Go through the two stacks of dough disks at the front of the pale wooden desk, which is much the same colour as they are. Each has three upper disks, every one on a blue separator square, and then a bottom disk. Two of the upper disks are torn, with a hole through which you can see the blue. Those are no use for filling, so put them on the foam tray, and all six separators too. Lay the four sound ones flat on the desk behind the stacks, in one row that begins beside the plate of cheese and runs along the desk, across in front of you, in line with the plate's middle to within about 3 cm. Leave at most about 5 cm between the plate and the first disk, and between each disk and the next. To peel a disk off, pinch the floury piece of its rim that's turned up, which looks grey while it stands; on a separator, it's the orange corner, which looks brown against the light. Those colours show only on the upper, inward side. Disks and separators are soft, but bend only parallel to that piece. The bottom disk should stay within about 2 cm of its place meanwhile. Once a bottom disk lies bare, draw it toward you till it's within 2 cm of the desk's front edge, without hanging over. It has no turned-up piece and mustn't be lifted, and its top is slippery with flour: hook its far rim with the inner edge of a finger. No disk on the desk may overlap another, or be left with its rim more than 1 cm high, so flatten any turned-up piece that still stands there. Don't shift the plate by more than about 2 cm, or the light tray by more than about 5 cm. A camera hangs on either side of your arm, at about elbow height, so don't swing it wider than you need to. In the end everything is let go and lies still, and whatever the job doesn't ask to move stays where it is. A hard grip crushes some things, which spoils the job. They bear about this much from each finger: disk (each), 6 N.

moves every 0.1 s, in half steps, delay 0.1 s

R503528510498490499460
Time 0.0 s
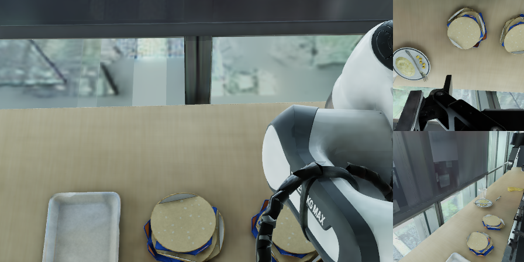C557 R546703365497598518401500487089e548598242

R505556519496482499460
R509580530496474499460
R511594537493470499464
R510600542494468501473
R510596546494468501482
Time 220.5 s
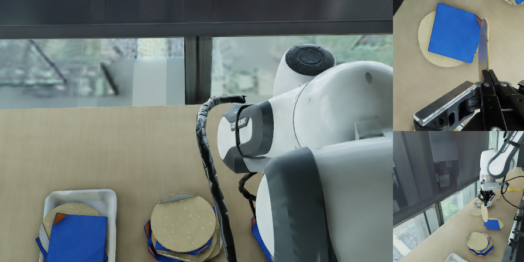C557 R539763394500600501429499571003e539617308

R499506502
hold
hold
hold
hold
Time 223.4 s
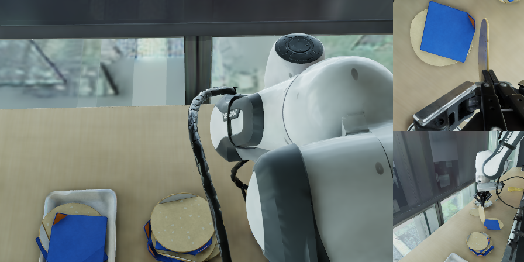C557 R536764398501600500429501570003e537620311

hold
hold
hold
R494498508
R492500514
R489500517
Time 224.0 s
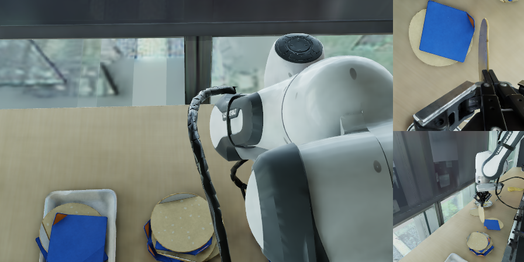C557 R536765399501600500429501571003e537621312

R486502517
R485504519
R485504519
R486504517
R491504511
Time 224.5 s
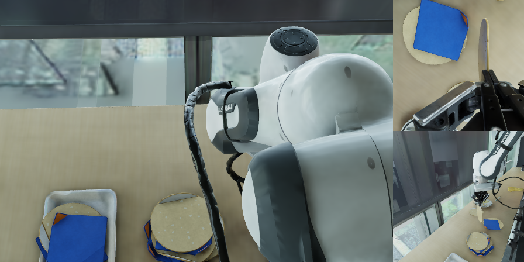C557 R534764402501600500429501571003e536622313

R495504506
R496504502
hold
hold
hold
hold
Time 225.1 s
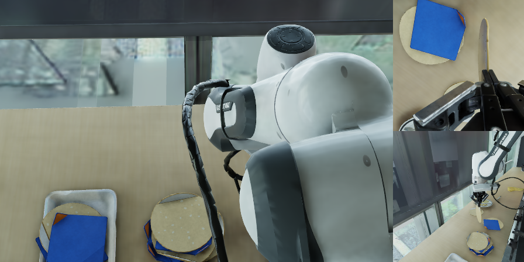C557 R533765403501600500429501571003e536623314

R495500509
R493500515
R491502518
R491502518
R491504518
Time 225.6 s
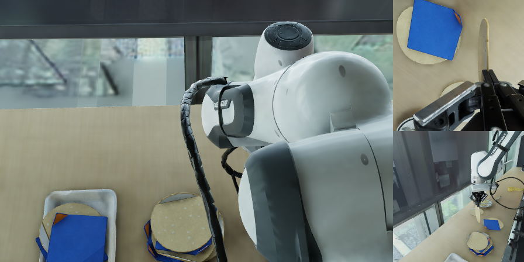C557 R532765405501600500429501571003e535624314

R492504519
R491504518
R494502513
R497502508
R499502504
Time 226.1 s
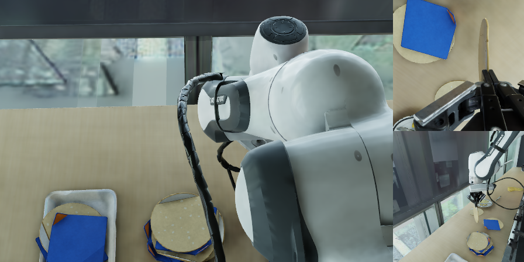C557 R530765407500600500429501571003e535626316

hold
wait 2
R497500508
R494500513
R491502518
R489502520
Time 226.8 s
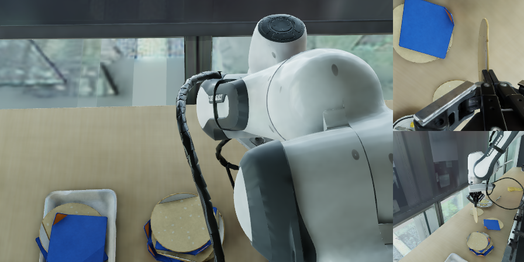C557 R530765409500600500429501571003e535627316

R489504520
R489504520
R492504517
R496504512
R498502509
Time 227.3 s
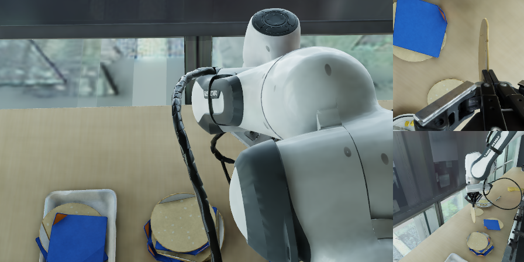C557 R528766412501600500429501571003e534628318

R499502504
hold
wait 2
R497500508
R494500513
R491502518
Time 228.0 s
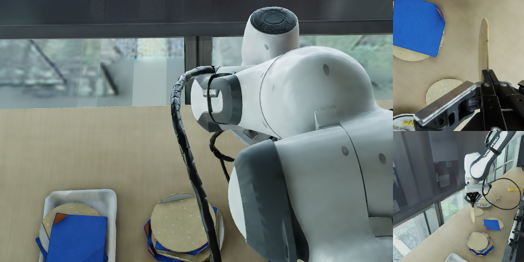C557 R528766413501600500429501571003e533629318

R489502520
R489504520
R489504520
R491504518
R494504513
